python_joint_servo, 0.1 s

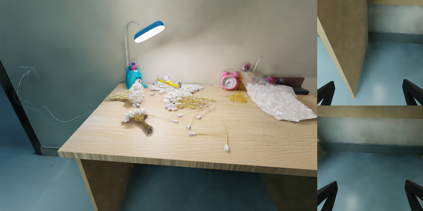R joints 31 -3 -3 126 -4 -26 1, 447 -248 -231, 94 -1 -34, -1 -100 -1, 89. L joints -31 3 4 -125 4 26 0, 442 256 -248, 92 2 -38, 2 -100 0, 89. Torso joints -625. Base. Head 0 29. Camera 148 58 398, 88 0 -48, 0 -100 0
right.servo_j([0.537, -0.045, -0.057, 2.201, -0.067, -0.447, 0.013])
right.gripper.move(0.089)
left.servo_j([-0.548, 0.056, 0.063, -2.182, 0.078, 0.458, 0.000])
left.gripper.move(0.089)
torso.move(-0.625)
base.move(0.000, 0.000, 0.000)
head.move(0.000, 0.504)

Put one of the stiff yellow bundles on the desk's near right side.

right.servo_j([0.537, -0.045, -0.057, 2.200, -0.067, -0.447, 0.013])
left.servo_j([-0.548, 0.056, 0.063, -2.178, 0.078, 0.458, 0.000])
torso.move(-0.624)
